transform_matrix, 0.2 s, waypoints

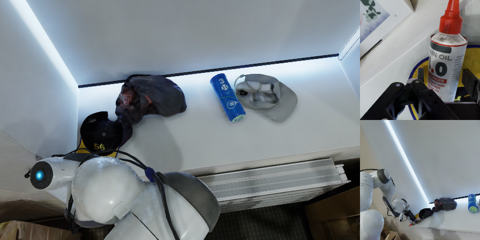R 463 468 33, 32 -5 -95, 52 85 13, 56. Camera 178 139 985, 45 0 -89, -1 -100 -1
matrix: -0.795 0.516 0.321 0.463 0.529 0.847 -0.050 0.468 -0.298 0.130 -0.946 0.033; gripper: 0.056

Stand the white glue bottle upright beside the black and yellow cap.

matrix: -0.794 0.514 0.326 0.463 0.531 0.846 -0.042 0.469 -0.297 0.140 -0.945 0.032
